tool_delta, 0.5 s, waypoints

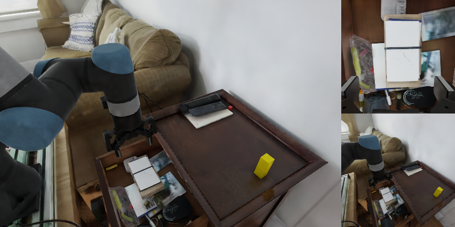R -121 432 365, 1 100 0, 88 0 47, 85. Camera 532, -2 63 77, 100 3 0

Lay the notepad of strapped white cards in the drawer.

done
